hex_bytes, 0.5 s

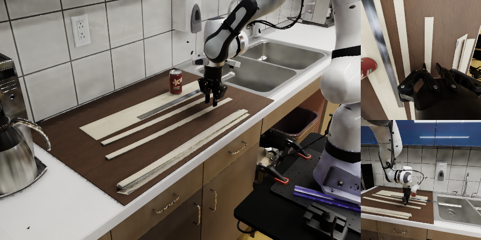R 127 653 1289, -1 100 -2, 70 0 -71, 38. Camera 881, 0 50 87, 100 0 0

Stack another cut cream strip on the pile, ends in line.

80C7EB80A8057FB80690A
